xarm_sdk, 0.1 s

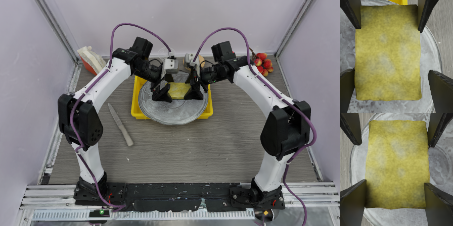R 370 -25 201, 0 88 -48, 100 -1 -1, 66. L 367 35 203, -3 -83 -56, -100 2 2, 84. Camera -115 2 853, 50 5 -87, 5 -100 -3
right.set_servo_cartesian([370.3, -25.5, 201.1, -178.8, -61.2, 88.6])
right.set_gripper_position(665)
left.set_servo_cartesian([366.7, 34.8, 202.9, 178.4, -56.2, -90.0])
left.set_gripper_position(845)

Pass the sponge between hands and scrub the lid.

right.set_servo_cartesian([370.2, -25.3, 201.3, -178.8, -61.3, 88.6])
right.set_gripper_position(236)
left.set_servo_cartesian([369.3, 37.4, 198.8, 178.1, -55.5, -89.1])
left.set_gripper_position(850)
